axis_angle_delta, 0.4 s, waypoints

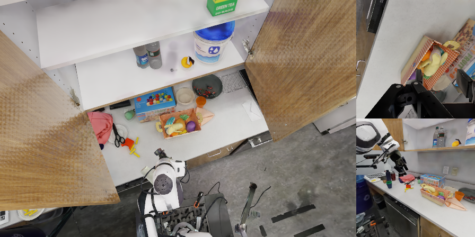R 428 28 342, 50 -6 -87, 73 57 38, 53. Camera 202 4 1356, 39 -7 -92, -17 -99 0

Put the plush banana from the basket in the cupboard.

position: 5.5 -1.2 -3.9; rotation: 0.54 0.56 -0.62 7.9; gripper: 6.1
